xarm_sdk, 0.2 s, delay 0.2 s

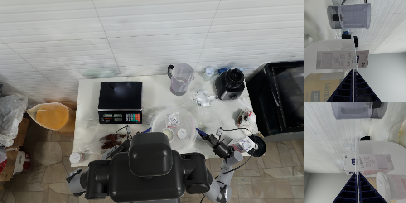R 239 -340 152, 78 62 0, -1 0 -100, 5. L 268 -24 153, 63 -78 -1, 1 -1 100, 5. Camera 32 -39 1333, 34 -1 -94, -7 -100 -2
right.set_servo_cartesian([239.4, -339.8, 151.9, -90.3, 0.3, -51.4])
right.set_gripper_position(41)
left.set_servo_cartesian([267.7, -24.4, 153.3, 90.6, 0.1, 39.0])
left.set_gripper_position(41)

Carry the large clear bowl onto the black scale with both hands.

right.set_servo_cartesian([240.1, -338.8, 163.7, -90.3, 0.2, -51.3])
right.set_gripper_position(0)
left.set_servo_cartesian([269.0, -23.4, 167.4, 89.9, 0.1, 39.1])
left.set_gripper_position(0)
